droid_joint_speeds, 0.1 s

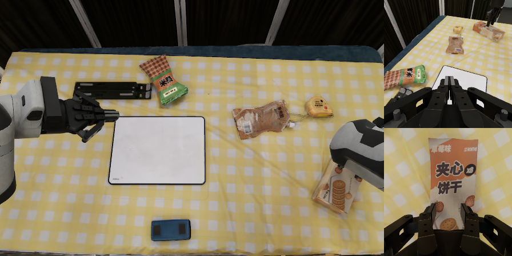R joints 2 9 -29 -144 9 151 -49, 405 -471 87, -2 1 -100, -52 -85 0, 41. L joints -11 -10 21 -147 -69 125 82, 475 171 251, 29 -76 -58, -93 -36 0, 1. Camera 207 -50 858, 37 3 -93, 4 -100 -2

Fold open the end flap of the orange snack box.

[-0.03, 0.02, 0.00, 0.00, 0.03, 0.02, -0.02, 0.05, 0.00, 0.00, 0.00, 0.00, 0.00, 0.00, 0.00, 1.00]
